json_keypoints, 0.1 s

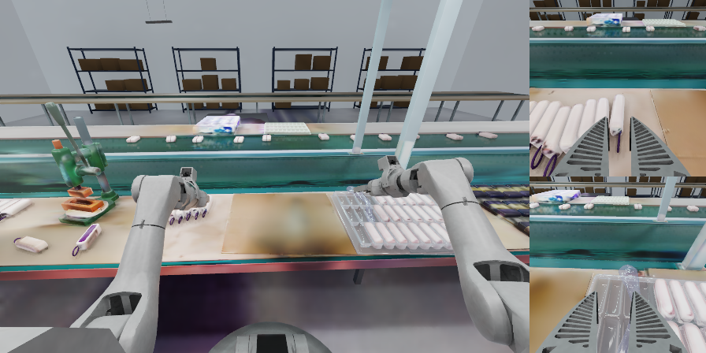R 509 -388 118, 80 7 -60, 8 -100 -1, 57. L 487 273 89, 80 3 -60, 4 -100 0, 35. Base. Camera -242 23 571, 89 -1 -46, -1 -100 0
{"right": {"points": [413.4, -395.9, 189.6, 506.5, -349.6, 118.4, 512.3, -426.0, 117.6]}, "left": {"points": [391.0, 269.3, 161.0, 487.8, 245.5, 88.7, 485.6, 300.6, 88.6]}, "base": [0.0, 0.0, 0.000]}

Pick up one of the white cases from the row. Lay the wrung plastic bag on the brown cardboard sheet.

{"right": {"points": [418.1, -429.5, 180.9, 507.0, -382.9, 104.7, 513.6, -459.9, 104.5]}, "left": {"points": [394.1, 272.5, 154.7, 488.4, 248.6, 79.0, 485.8, 304.9, 79.0]}, "base": [0.0, -0.1, 0.000]}
